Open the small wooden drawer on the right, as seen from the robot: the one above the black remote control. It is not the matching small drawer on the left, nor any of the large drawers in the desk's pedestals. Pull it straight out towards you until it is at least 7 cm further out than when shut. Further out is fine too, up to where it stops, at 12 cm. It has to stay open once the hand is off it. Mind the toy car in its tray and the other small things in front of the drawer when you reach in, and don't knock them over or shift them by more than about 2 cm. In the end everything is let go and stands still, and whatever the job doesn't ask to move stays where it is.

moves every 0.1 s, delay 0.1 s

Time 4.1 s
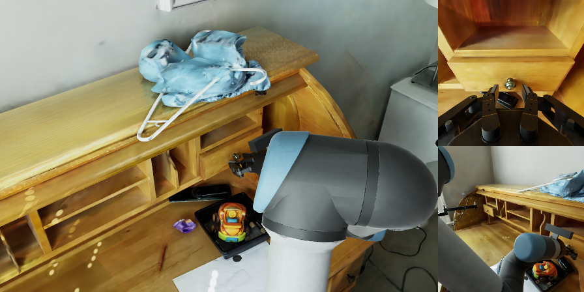C539 R514693480448550569580500560042

hold
hold
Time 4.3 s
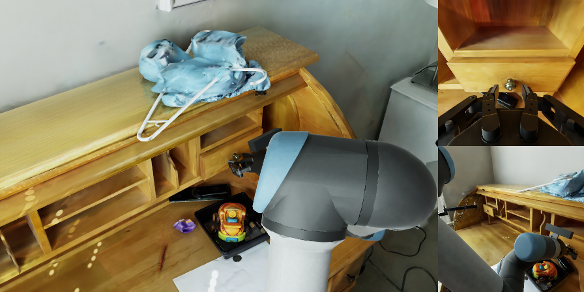C539 R514693480448550569580500560042

R500501500500500500460
R500501500500500500460
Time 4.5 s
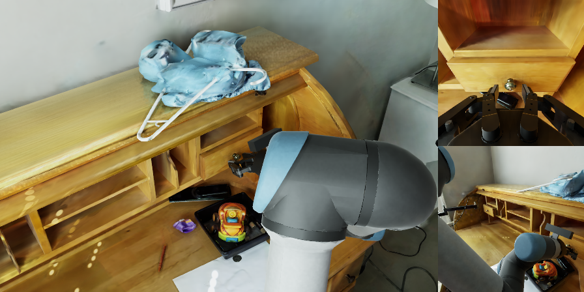C539 R514693480448550569580500560039

R500501500500500500460
R500500500500500500476
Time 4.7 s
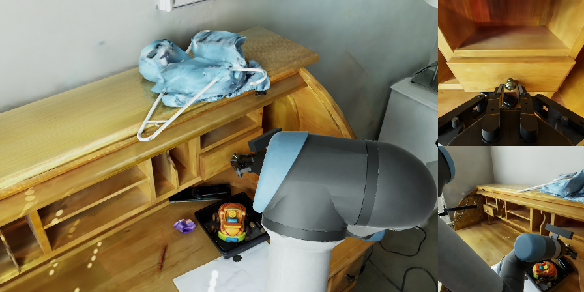C539 R514693480448550569580500560022

R500500500500500500479
R500501500500500500479
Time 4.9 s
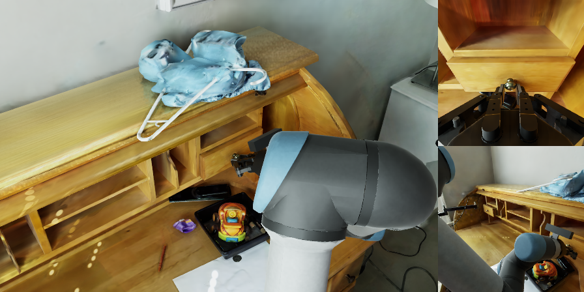C539 R514693480448550569580500560020

R501500498500500500479
R503500497
R506500492
R509500488
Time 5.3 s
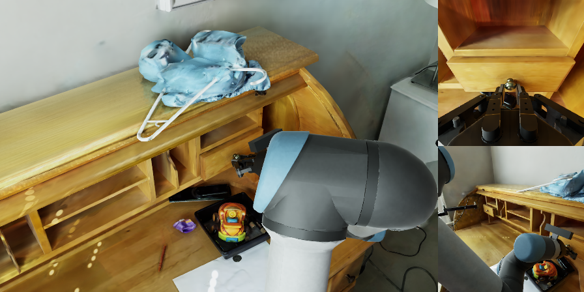C539 R515693479448550569580500560020

R514500482
R516500479
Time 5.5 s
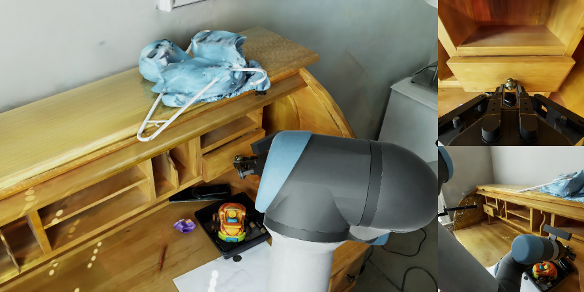C539 R517693476448550569580500560020

R518500477
R518500477
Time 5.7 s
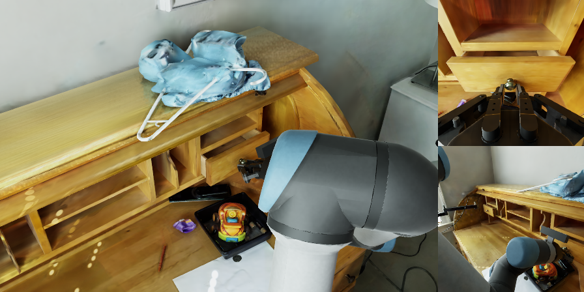C539 R520693472448550569580500560020

R517500477
R517500478
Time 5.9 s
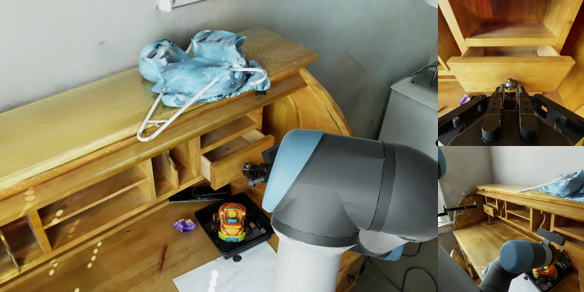C539 R522693469448550569580500561020

R515500480
R513500483
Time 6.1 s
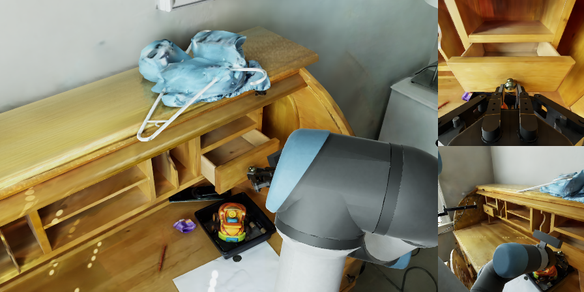C539 R525693465448550569580500560020

R510500488
R507500491
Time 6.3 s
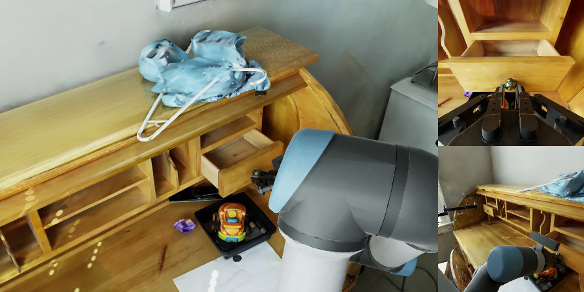C539 R527693462448550569580500561020

R504500495
R502500498
